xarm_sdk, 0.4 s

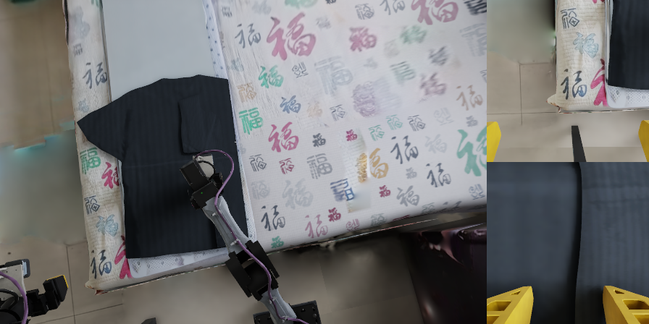R 502 -112 41, 39 -3 -92, -7 -100 1, 46. L 276 322 326, 45 -1 -89, 0 -100 1, 93. Camera 285 -187 1200, 21 -5 -98, -20 -98 1
right.set_servo_cartesian([502.2, -112.4, 41.4, 179.7, -22.9, -3.6])
right.set_gripper_position(418)
left.set_servo_cartesian([276.3, 321.6, 325.8, 179.2, -26.6, 0.3])
left.set_gripper_position(850)

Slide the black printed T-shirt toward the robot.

right.set_servo_cartesian([502.0, -115.2, 36.7, 179.6, -22.9, -4.2])
right.set_gripper_position(409)
